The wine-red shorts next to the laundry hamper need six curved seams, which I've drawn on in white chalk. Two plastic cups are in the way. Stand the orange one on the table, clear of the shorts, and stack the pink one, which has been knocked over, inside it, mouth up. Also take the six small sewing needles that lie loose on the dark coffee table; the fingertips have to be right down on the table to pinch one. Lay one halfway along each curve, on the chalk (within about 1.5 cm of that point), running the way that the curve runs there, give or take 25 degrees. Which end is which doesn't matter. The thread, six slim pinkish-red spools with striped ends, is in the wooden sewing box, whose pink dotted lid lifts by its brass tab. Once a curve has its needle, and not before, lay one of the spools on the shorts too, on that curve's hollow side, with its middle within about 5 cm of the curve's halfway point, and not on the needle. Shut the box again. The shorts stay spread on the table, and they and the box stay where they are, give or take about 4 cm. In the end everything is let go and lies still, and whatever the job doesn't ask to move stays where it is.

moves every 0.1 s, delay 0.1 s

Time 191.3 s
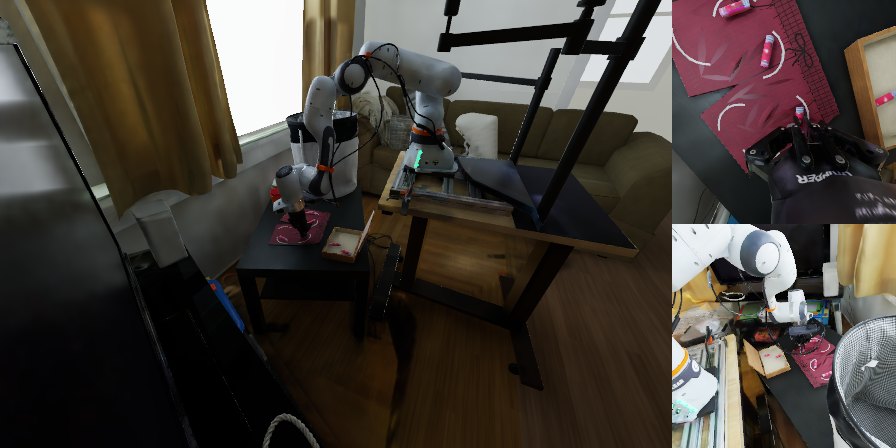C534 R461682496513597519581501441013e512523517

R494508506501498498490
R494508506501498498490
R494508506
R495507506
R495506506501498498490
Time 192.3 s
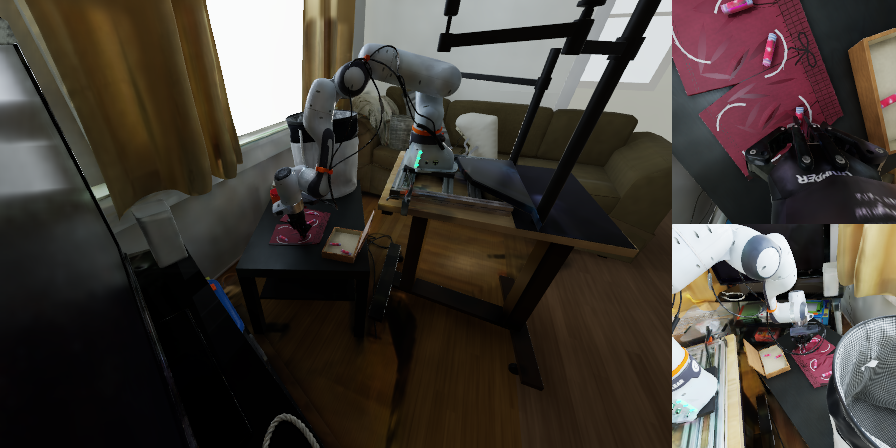C534 R460684497514597521582501443013e512525517

R498503503
R500501502
hold
R501499499
R501499499
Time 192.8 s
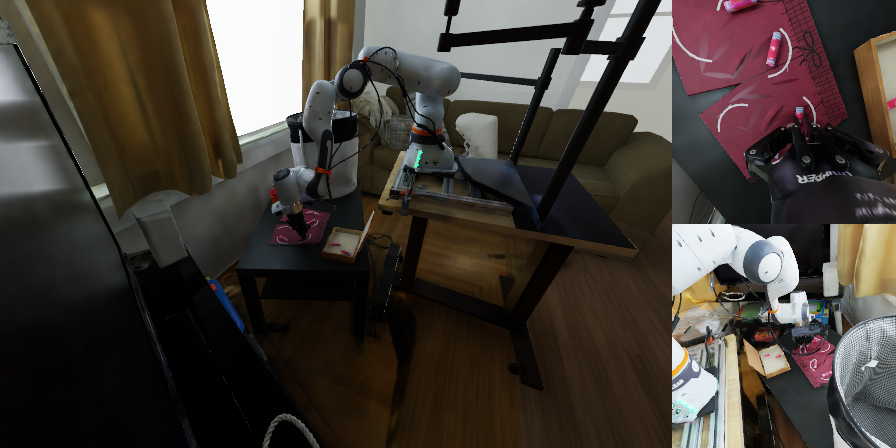C534 R460685498514597520582500443013e512527519

R501499499
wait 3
R501498500500500501515
R501497500500500501515
R501487500500500501515
R501477500500501500507
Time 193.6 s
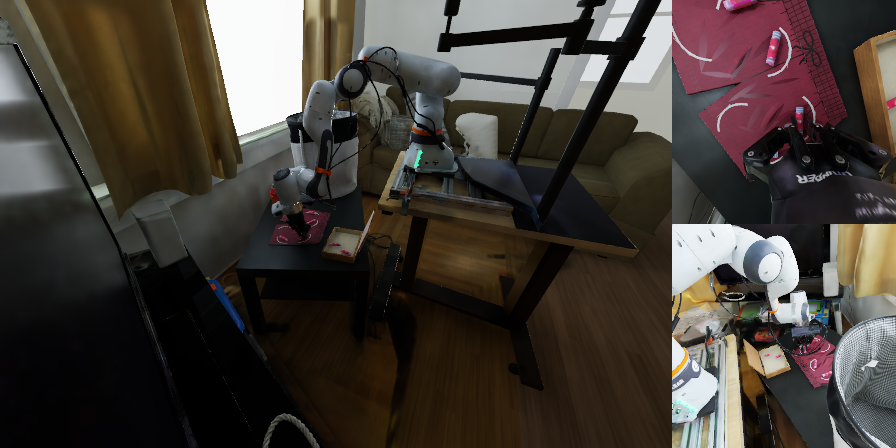C534 R460685497514597520582500443028e512525519

R508460497500506502500
R517445495499512503500
R536444489498525505500
R552448484497537508500
R568461481496547508500
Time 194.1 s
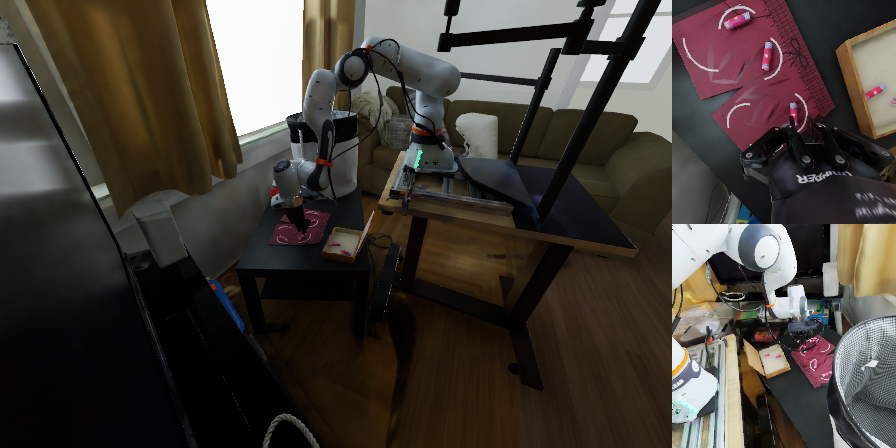C534 R463673493512598517571503430028e513515517

R577472481496553508500
R577480482496554507500
R573483482497554507500
R561492485497549506500
R551499488498545505500
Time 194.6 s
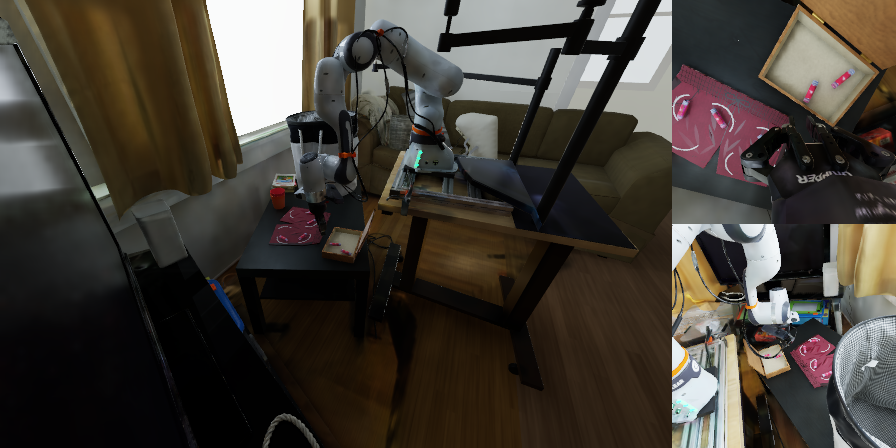C534 R489671483511599503517501401028e516504510

R533511494499533504500
R519521499499523503500
R506525502500514503500
R499527504499509503500
R493524504500506503500
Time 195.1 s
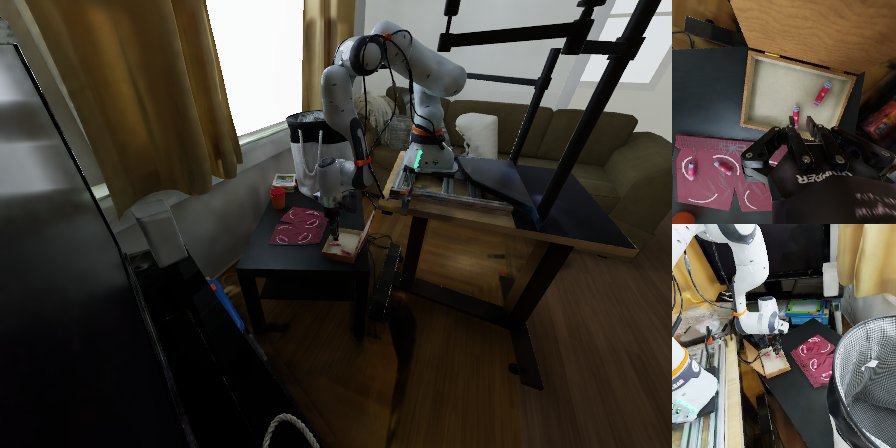C534 R500677480511599500491501400028e517507501

R490520502500505503500
R490515501500504503500
R490511500500504503500
R491507501500504503500
R492504501500504503500
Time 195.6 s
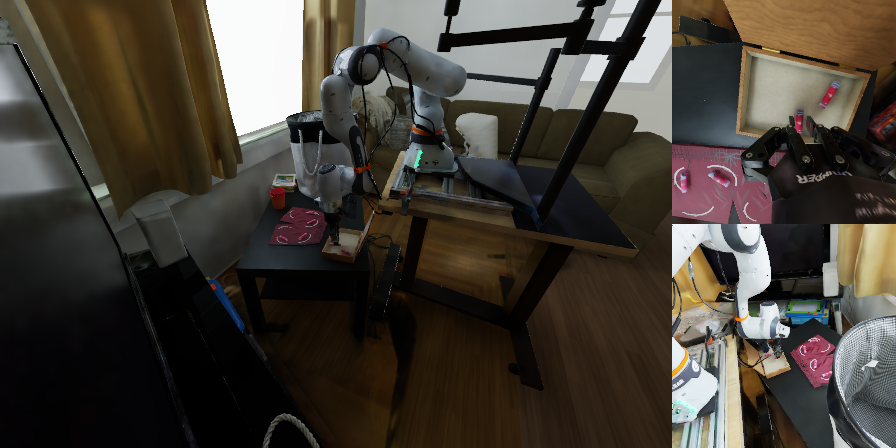C534 R500682481511599499490501400028e516512501

R493503501500504503500
R493504501500504503500
R493505501500504503500
R494506501500503503500
R495506501500502502500
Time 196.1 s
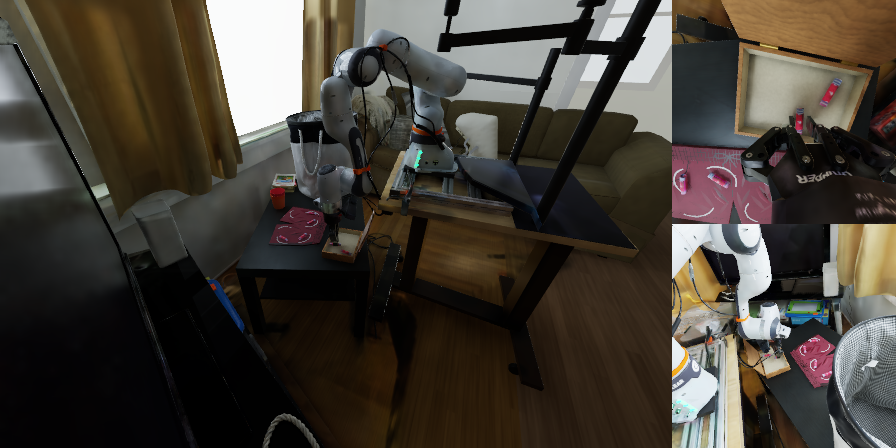C534 R499683481510599499489500401028e516513501

R496505501500502502500
R496504501500502502500
R496503501500502502500
R495502501500502502500
R495501501500502502500
